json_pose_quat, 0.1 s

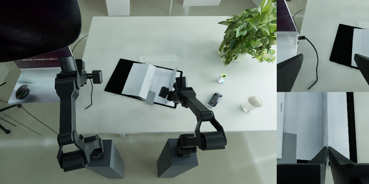R 304 -195 59, 51 14 -85, -29 -90 -32, 2. L 319 267 276, 77 1 -64, 1 -100 -1, 86. Camera -191 2 876, 55 0 -83, -1 -100 -1
{"right": {"position": [0.304, -0.195, 0.059], "rotation": [0.120, -0.945, 0.183, -0.244], "gripper": 0.002}, "left": {"position": [0.319, 0.267, 0.276], "rotation": [0.004, -0.905, -0.001, -0.425], "gripper": 0.086}}

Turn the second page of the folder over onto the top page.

{"right": {"position": [0.304, -0.193, 0.059], "rotation": [0.122, -0.945, 0.178, -0.245], "gripper": 0.000}}
